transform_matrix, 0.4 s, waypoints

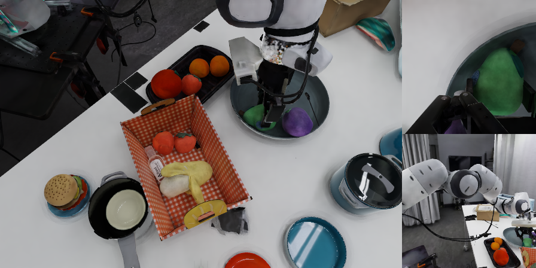R 755 -189 34, 1 -25 -97, -26 93 -24, 57. Camera 692 -549 577, -12 45 -89, 97 23 -2
matrix: -0.965 -0.262 0.007 0.755 -0.255 0.934 -0.252 -0.189 0.060 -0.245 -0.968 0.034; gripper: 0.057

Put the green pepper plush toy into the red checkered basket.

matrix: -0.966 -0.259 0.005 0.753 -0.252 0.937 -0.243 -0.188 0.058 -0.236 -0.970 0.031; gripper: 0.017
